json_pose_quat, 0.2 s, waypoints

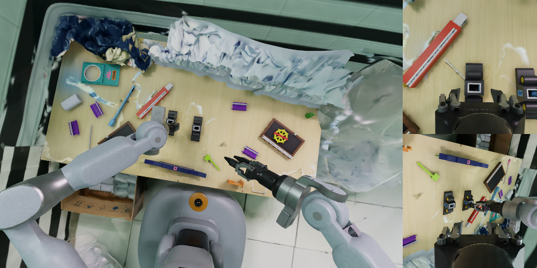R 451 -84 303, 29 69 -66, -14 71 69, 48. L 558 183 59, 26 0 -97, 0 -100 0, 62. Camera 473 15 987, 6 2 -100, 15 -99 -1
{"right": {"position": [0.451, -0.084, 0.303], "rotation": [0.161, -0.008, 0.911, 0.379], "gripper": 0.048}, "left": {"position": [0.558, 0.183, 0.059], "rotation": [0.001, 0.992, 0.002, 0.129], "gripper": 0.062}}

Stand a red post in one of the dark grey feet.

{"right": {"rotation": [0.162, -0.008, 0.911, 0.378], "gripper": 0.049}, "left": {"position": [0.560, 0.185, 0.059], "rotation": [0.001, 0.991, 0.007, 0.133]}}
